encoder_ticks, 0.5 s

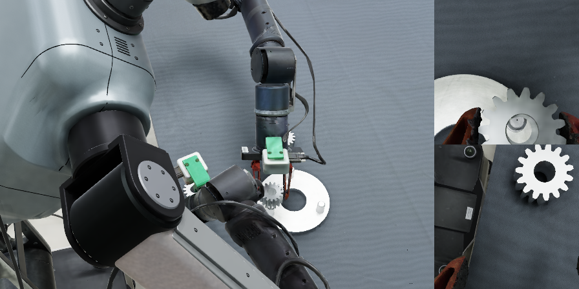R joints -7 145 -28 -50 -85 8, 131 -59 63, -8 44 -89, 98 18 1, 57. L joints -8 158 -62 25 53 14, 263 -60 65, -18 -64 -75, -96 27 0, 42. Camera -2 -611 1049, 17 56 -81, 96 -28 0
1971,3702,1731,1475,1086,2138,57,1954,3842,1340,2336,2648,2205,42

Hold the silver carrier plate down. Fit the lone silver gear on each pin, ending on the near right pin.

1985,3736,1729,1497,1067,2120,58,1954,3842,1340,2336,2648,2205,0
